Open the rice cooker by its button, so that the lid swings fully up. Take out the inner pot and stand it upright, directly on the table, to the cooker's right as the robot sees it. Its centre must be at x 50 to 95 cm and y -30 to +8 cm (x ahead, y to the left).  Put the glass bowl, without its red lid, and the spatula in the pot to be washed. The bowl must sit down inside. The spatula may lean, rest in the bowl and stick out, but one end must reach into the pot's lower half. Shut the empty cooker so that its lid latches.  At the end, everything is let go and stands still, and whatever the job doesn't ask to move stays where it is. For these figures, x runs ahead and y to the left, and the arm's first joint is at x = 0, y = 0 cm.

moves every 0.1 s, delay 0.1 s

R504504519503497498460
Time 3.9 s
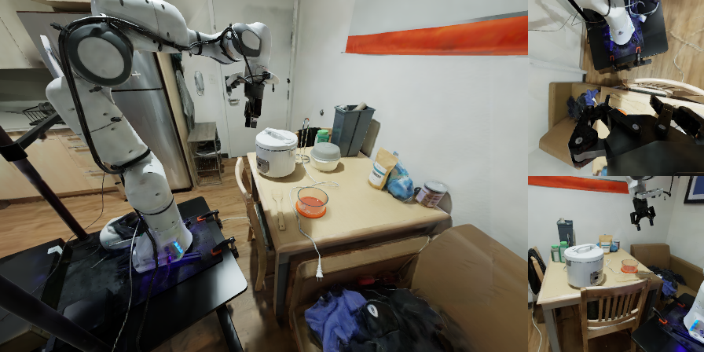C534 R485564428486593465467529590084e405501375

R507507537506494496460
R512512563511490494460
R514516580514487494460
R516517590515486493460
R518518592516485493460
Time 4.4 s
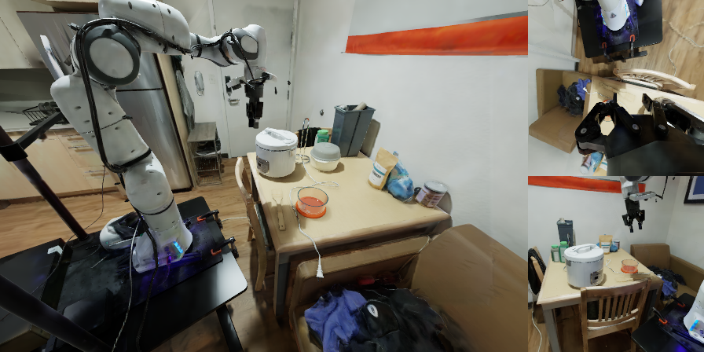C534 R488567445496597474460522589052e407501377

R519518593516485493460
R520517593516484494462
R520517593516484494470
R520516594516484494479
R520517594514485494487
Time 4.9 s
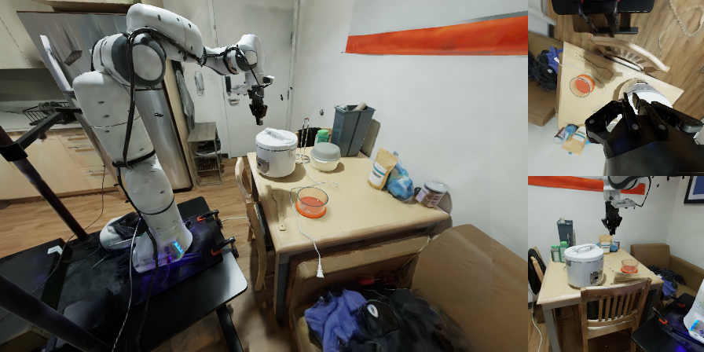C534 R495574479510599495445510583009e416503386

R520518593513486494500
R522519593510488495500
R524521593509489495500
R524521591507492496500
R524522589505494497500
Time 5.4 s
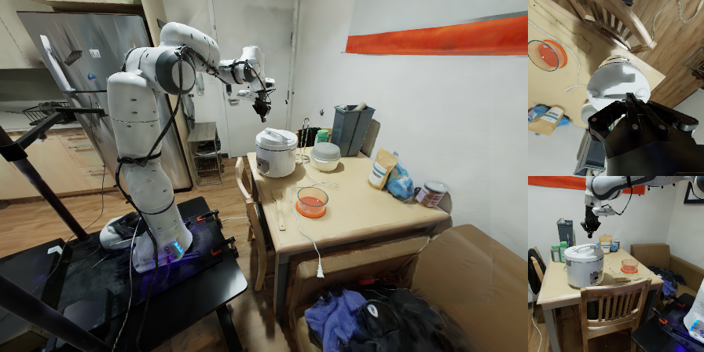C534 R500581512517598512433502575000e428510400

R522519577504496498500
R519515566503498498500
R515509543
R511503524
R508499509
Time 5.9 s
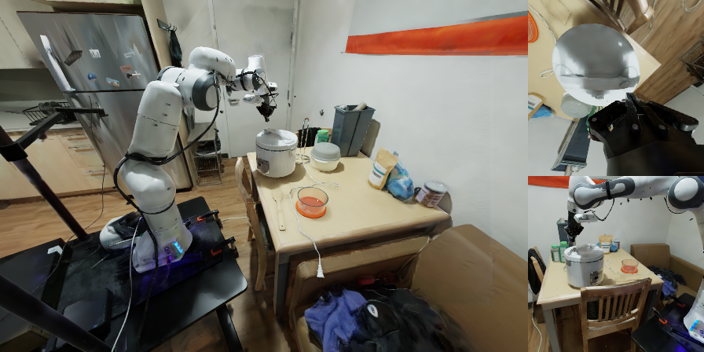C534 R505588536518597519429500570000e438523415

R505496501
R503496499
R500499498
R499501499
R499503499
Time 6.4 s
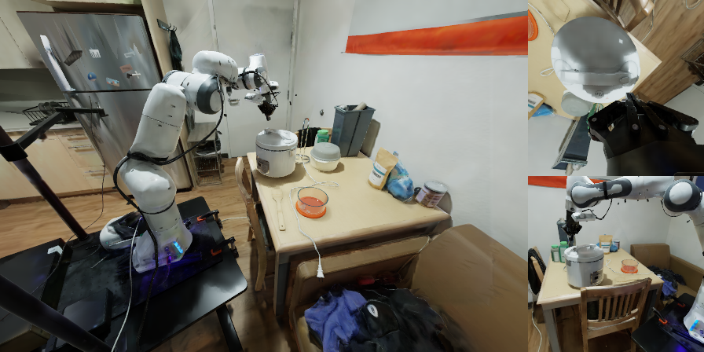C534 R507587538519597518430500571000e440526418

R500503499
R500502498
hold
hold
hold
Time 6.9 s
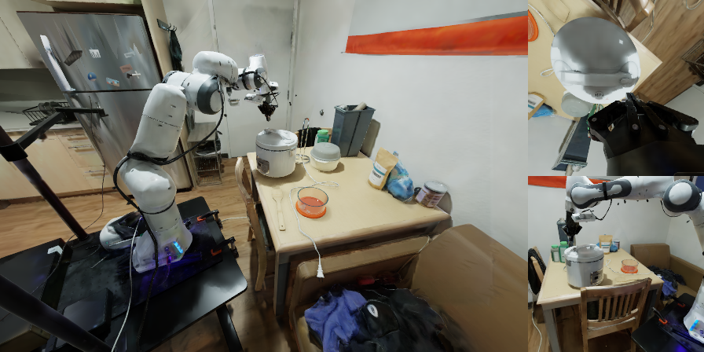C534 R507588538519597517430501571000e440526418

hold
R499510494
R498520490501501500500
R498526490
R498527489
R497520490
R497513491
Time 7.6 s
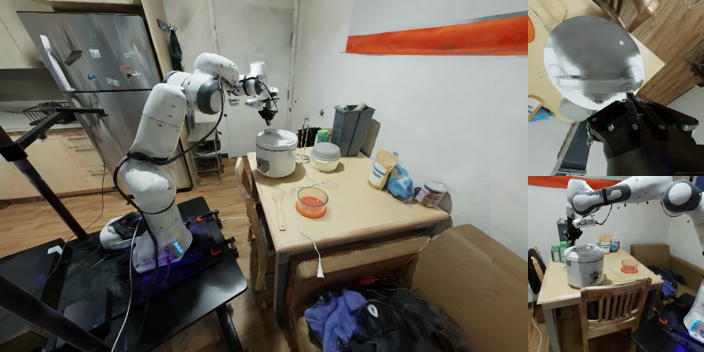C534 R507596537518597517430501572000e440526418

R497506492
R497503492
R496504491
R496506491
R496506491
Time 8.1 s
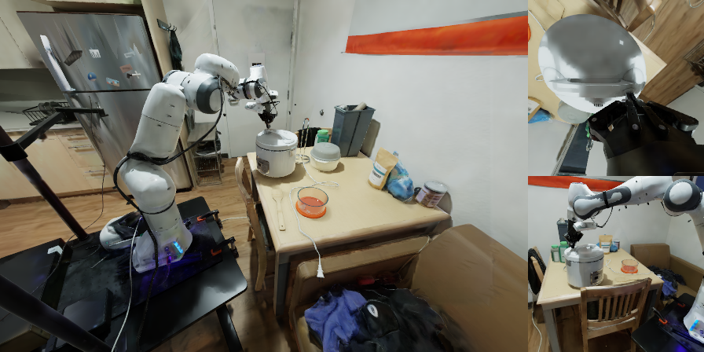C534 R507598536519597518430500572000e440526417

R496506491
R496506491
R496506491
R496506491
R497506492
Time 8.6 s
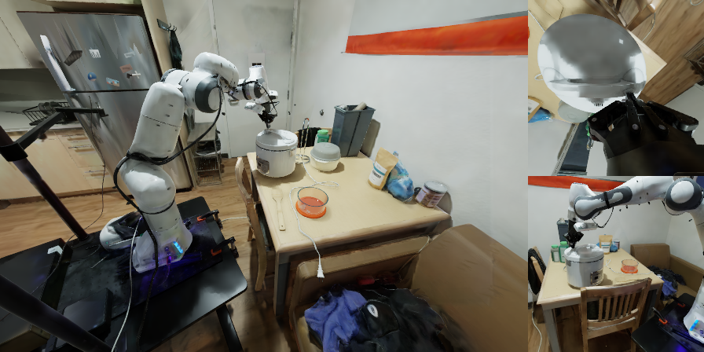C534 R506598536520596519431500572000e439525416

R497507493
R498507495
R498507497
R499507499
R500507500
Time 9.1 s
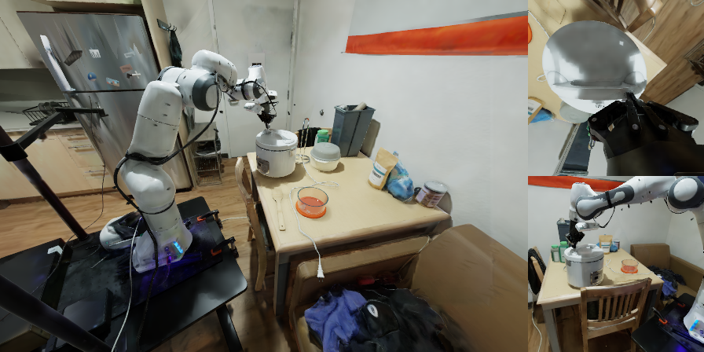C534 R506598534520596519431500572000e439523414

R501507501
R501507502
R501507502
R501507502
R501507502
R501507502
R501507502
R492492499499502502500
R483477496499504502500
R460470486499512504500
R439463480500519505500
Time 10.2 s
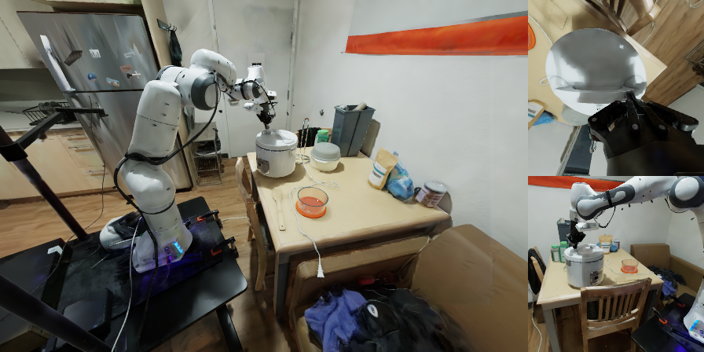C534 R503598532519597516433501574000e437521413

R428461469501526505500
R424461459501531505500
R443467447502534506522
R461475438502536506522
R487484432503538506520
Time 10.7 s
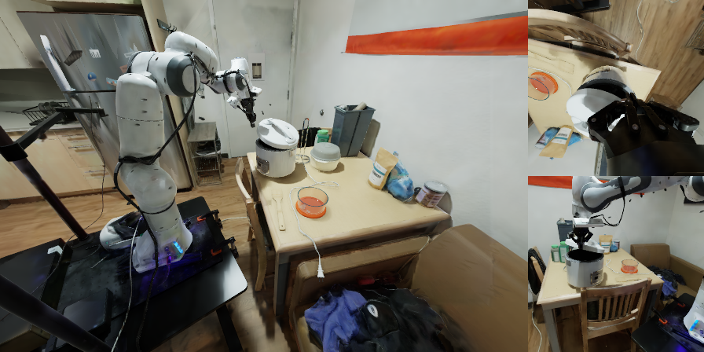C534 R481592518516598508463499593007e425511403

R504489431503538506512
R516495443503538507500
R522498456504538507500
R528503478504538507500
R532506495504538507500
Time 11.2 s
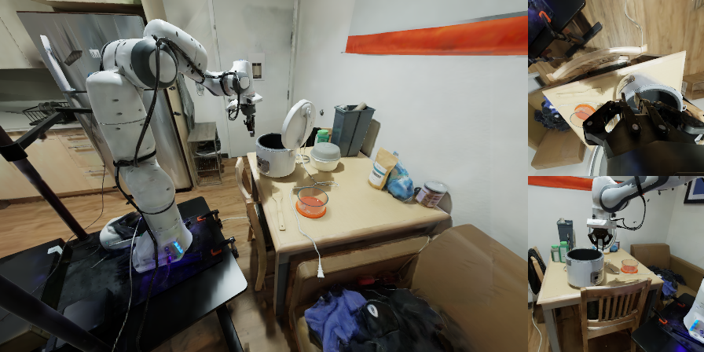C534 R484596492510600500512499599023e418505391

R536509513504536506500
R539512526504534506500
R538509535504528506500
R536506540504523505500
R527497538504514504500
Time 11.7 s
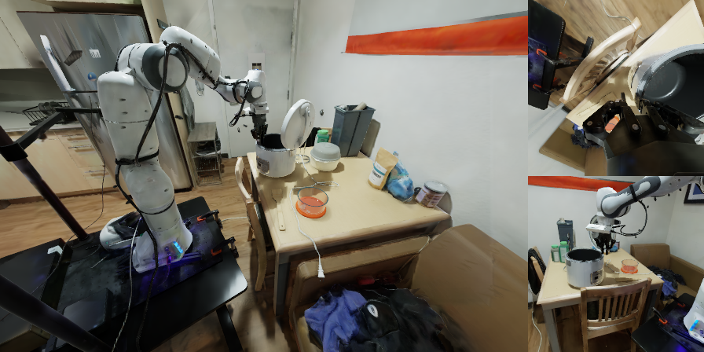C534 R495605486502600497554501584023e424507394

R518490534504507502500
R511484530504503501500
R507480527504501501500
R506479526503500501500
R505480525503499501500
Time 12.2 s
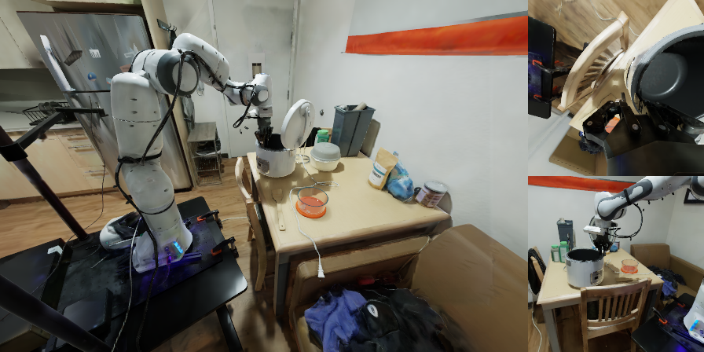C534 R499609489500600497562503578023e429510398

R507481525504499500500
R508483523504499499500
R509484517504499498500
R509485511503499498500
R507488506
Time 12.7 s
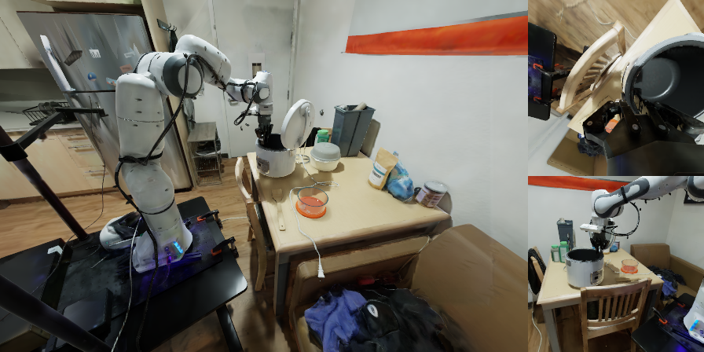C534 R499606494498600499562502579023e431511401

R504493502
R501498499
R500501498
R499502497
R499502497
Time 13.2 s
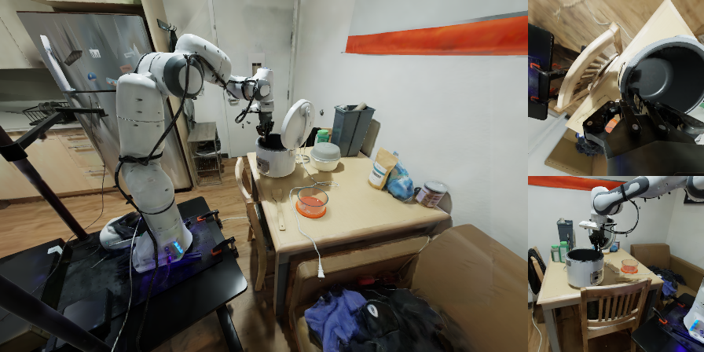C534 R501603496500600500562500579023e431512401

R499501498
R498501498
R498501498
R498501498
hold
hold
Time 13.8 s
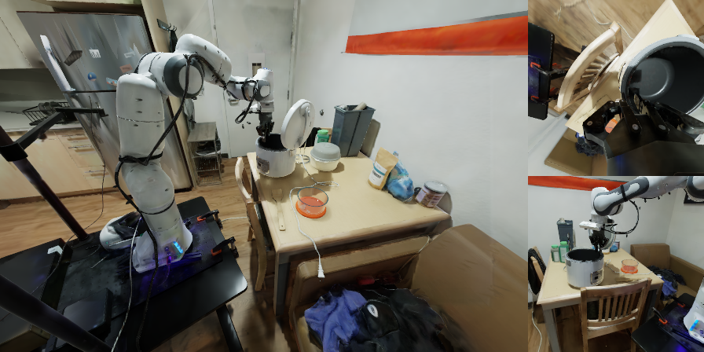C534 R501604495499600500561501579023e431512401

hold
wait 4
R500509502
R499520504
R499527505
R500530505
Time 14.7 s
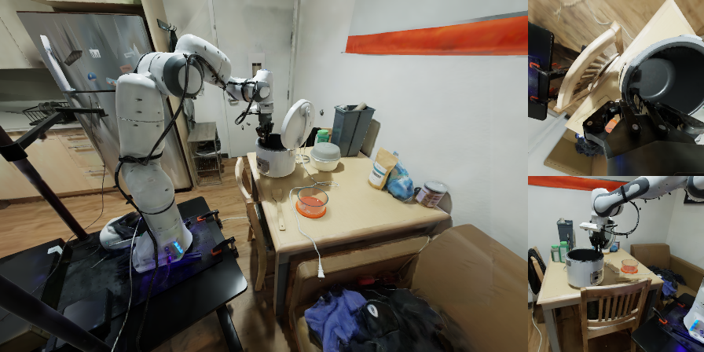C534 R500606495499600500561500579023e431512401

R502526505
R504521506
R505516506
R505512506
R504511505
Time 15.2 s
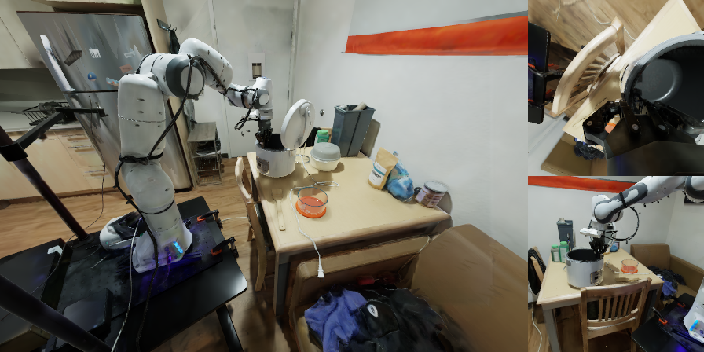C534 R499613495499600500561501579023e432512402

R504510505
R504509505
R504507505
R504506505
R504506505
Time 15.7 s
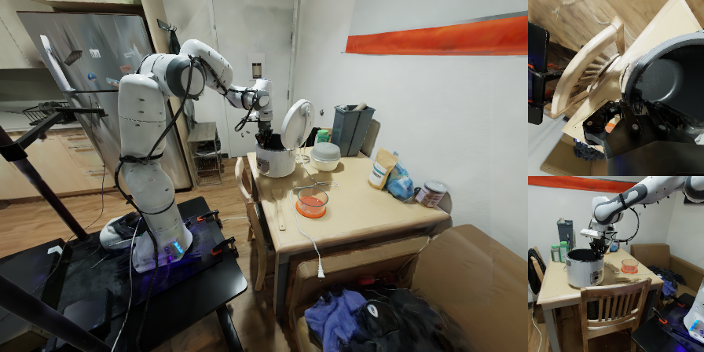C534 R499614495499600500561500579023e432512402

R504506505
R503505504
R503503504
R503502503
R503502503
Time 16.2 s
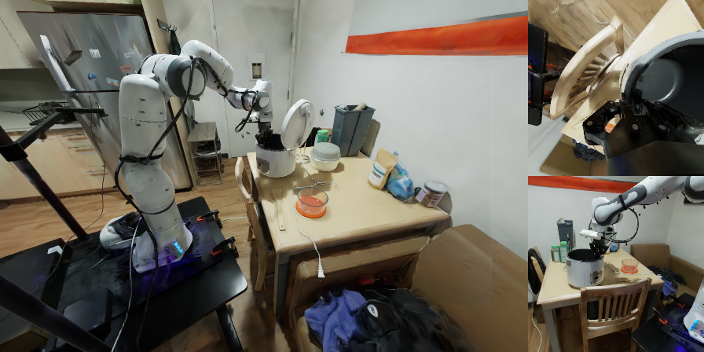C534 R499615495499600500561500579023e432513402

R503502503
R503502503
R503502503
R503502503
R503502503
R503502503
R503502503
R502501502
R502500502
R502500502500500499477
R501500502500500499477
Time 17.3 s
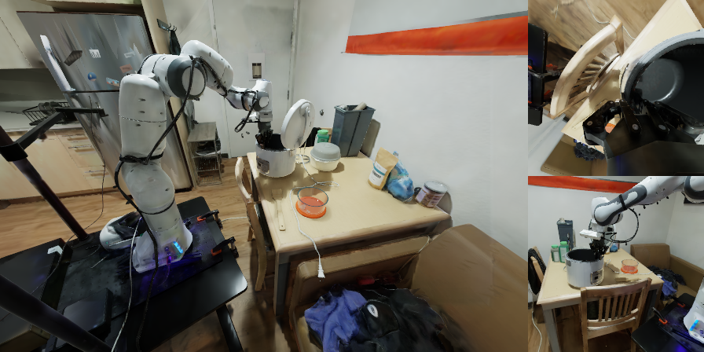C534 R499615495499600500561500579022e432513402

R502500502500500499480
R502500503500500499480
R502500503500500499480
R502500503
R502500503
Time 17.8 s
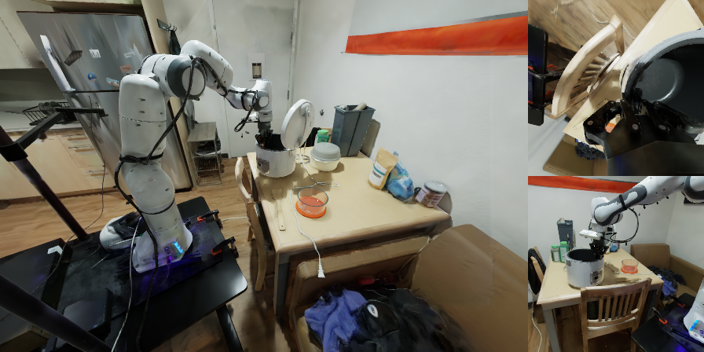C534 R499615495500600499562501578020e432513402

R502500503
R502500503
R502500503
R502500503
R502500503
R502500503
R502500503
R502500503
R502500503
R502500503
R502500503
R502500503
R502500503
R502500503
R502500503
R502500503501499500514
R502500503
R502500503
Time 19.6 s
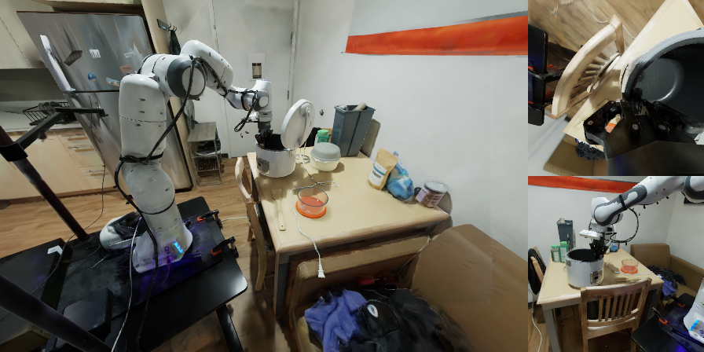C534 R499615495500600500563500578023e432513402

R501499501500499500496
R500497500500499500489
R500495499500499500489
R502495501
R502495502
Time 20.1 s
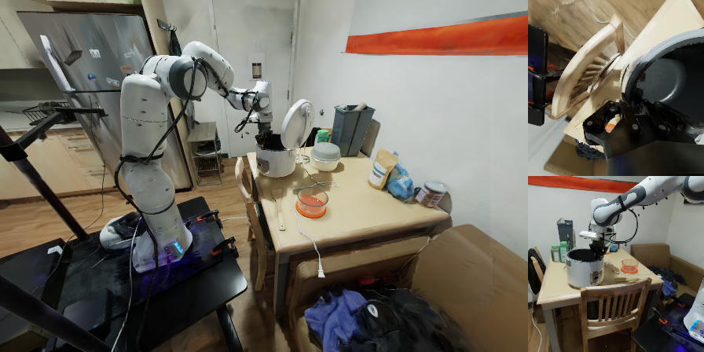C534 R499616495499600499563502578022e433513403

R502495502
R502495502
R502495502
R502495502
R502495502
R502495502
R503492502
R503490503
R504490504
R505490505
R505491505
R505492505
R505493505
R505494505
R505495505
R505496505
R505496505
R505496505
R505496505
R505496505
R505496505
R505496505
R505496505
R505496505
R505496505
R505496505
R505496505
R505496505
R505496505
R503494502
R500493499
R500488499
R500483499
R502481501
R502480502
R503483503
R503487503
R502489502
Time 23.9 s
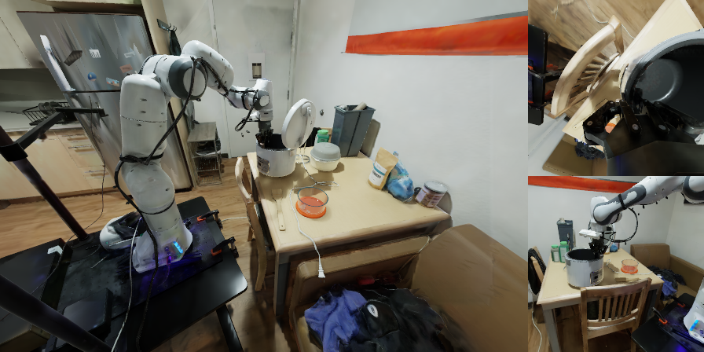C534 R500614496500600499562501578022e433513403

R501491501
R498496497
R495502493
R494504492
R493504492
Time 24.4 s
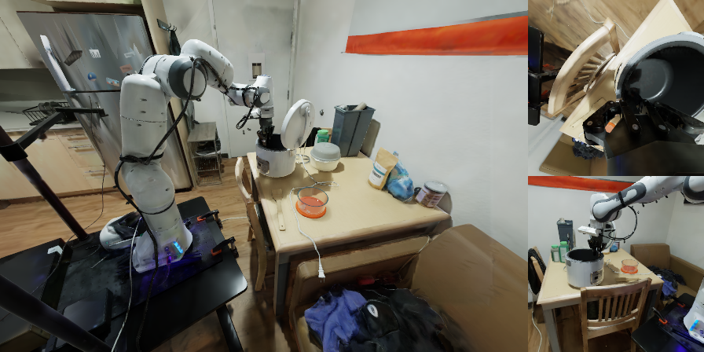C534 R502611498501600502562498578022e433513403

R493504492
R494504492
R495503493
R496501495
R497500497
R498498498
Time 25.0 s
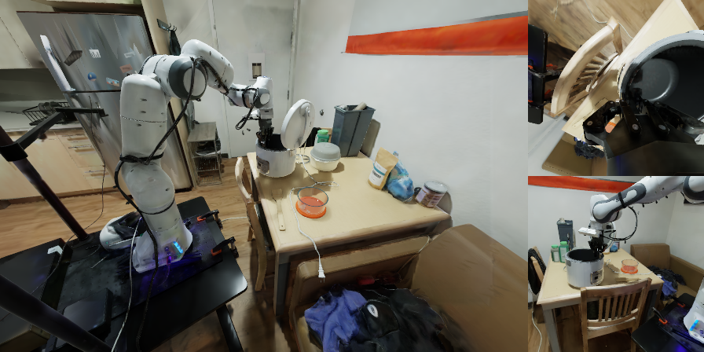C534 R501612497500600500562500579022e433513403

R499498499
R499498499
R499498499
R499498499
R499498499
R499498499
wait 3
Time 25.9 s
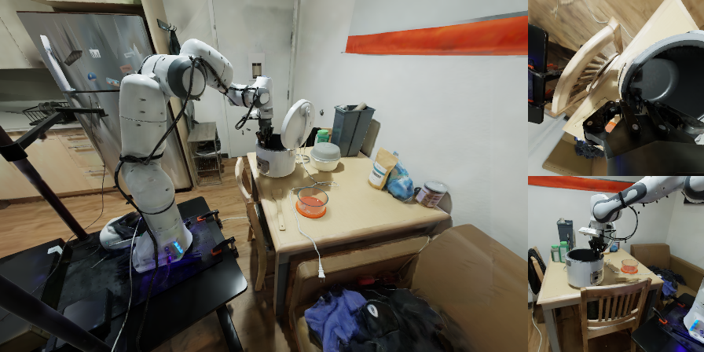C534 R500612496500600500562500579022e432513402

hold
R500503501
R500504501
R500506502
R500506502
R501506503
R502506504
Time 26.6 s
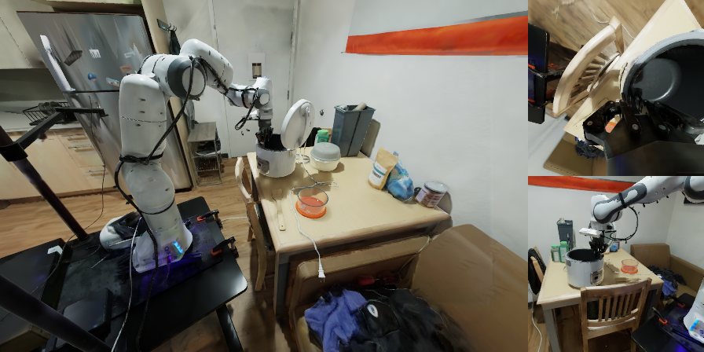C534 R500613496499600499562501578022e432513402

R502507504
R503507505
R503507505
R504507506
R504506507
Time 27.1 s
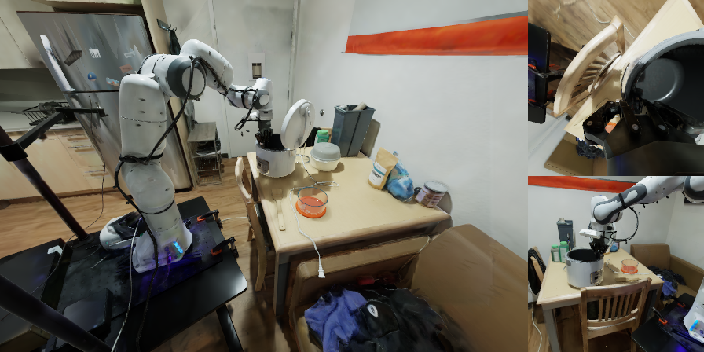C534 R499614495499600498562502579022e432513402

R505506507
R505505507
R505505508
R505505508
R505505508
R504505507
R503504505
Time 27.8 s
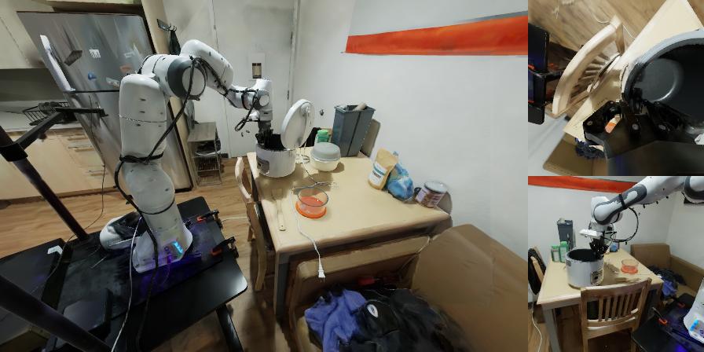C534 R500614495499600499562501579022e433513402

R502503504
R502501502
R501501502
R501501502
R501501502
R501501501
R501501501
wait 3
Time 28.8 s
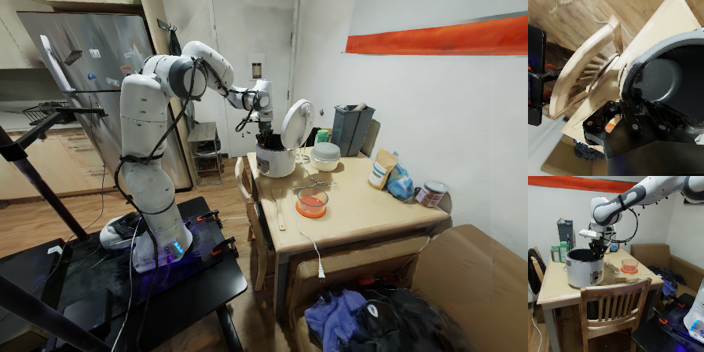C534 R500615496500600500562500579022e433513403

hold
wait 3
R499501498
R499501498500500500478
R499501498500500500478
R499501498500500500480
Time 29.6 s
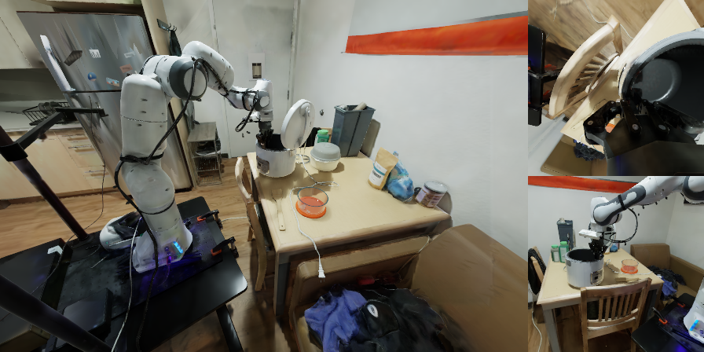C534 R500615497500600500562500579016e433513403

R499501498500500500489
R499501498500500500492
R499501498500500500492
R499501498500500500492
R499501498
R499501498
R499501498
R499501498
R499501498
R499501498
R499501498
R499501498
R499501498
R499501498
R499501498
R499501498
R499501498
R499501498
R499501498
R499501498
R499501498
R499487499498500501492
R499473499496500503492
R500458500495500504492
R501445502494500504492
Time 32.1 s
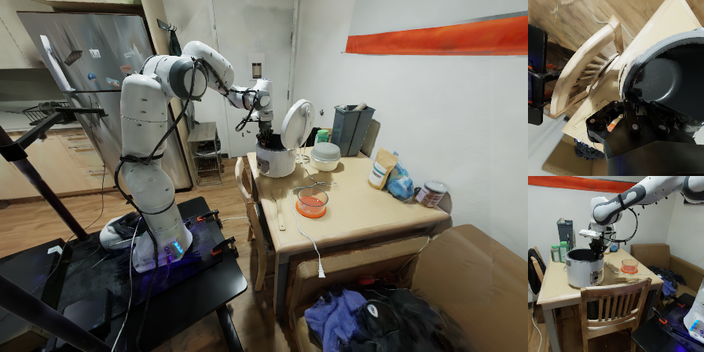C534 R500614496499600499562502578009e433513403

R500437503495499504492
R499433502496499503492
R499432502497499503492
R498433501497500502492
R498437501494500505492
